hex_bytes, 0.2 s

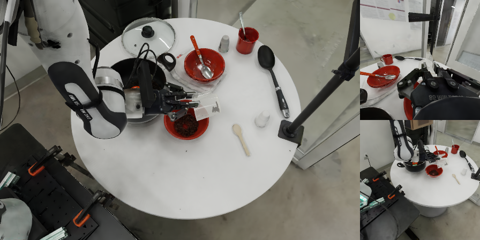R 42 673 414, 97 19 18, 19 -1 -98, 27. Camera 871, -1 89 45, 100 1 0

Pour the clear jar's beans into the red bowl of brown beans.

7BD80374A8EB9B97F9FF4
